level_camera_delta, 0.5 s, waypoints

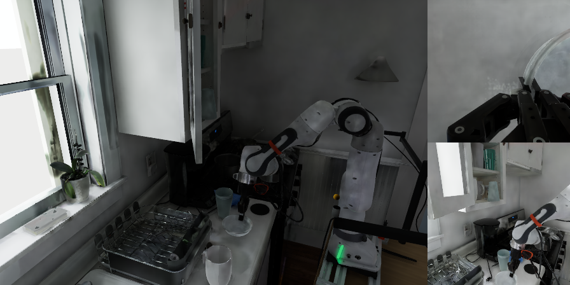R 132 810 1076, -12 93 -35, -35 -37 -86, 7. Camera 879, 0 37 93, 100 0 0

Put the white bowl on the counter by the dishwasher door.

R544502572500490502494
